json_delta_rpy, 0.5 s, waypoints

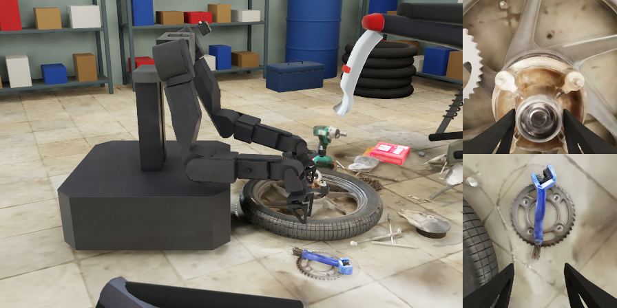R 558 -320 172, 29 -12 -95, -41 -91 -1, 54. L 632 85 140, 32 8 -94, 25 -97 0, 51. Base. Camera 305 -1715 908, 0 94 -34, 100 0 0

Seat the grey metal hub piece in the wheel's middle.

{"right": {"grip": 0.55}, "left": {"position": {"x": 2.8, "y": 2.7, "z": -8.0}, "rotation": {"roll": 0.7, "pitch": -0.7, "yaw": -0.8}, "grip": 0.10}}
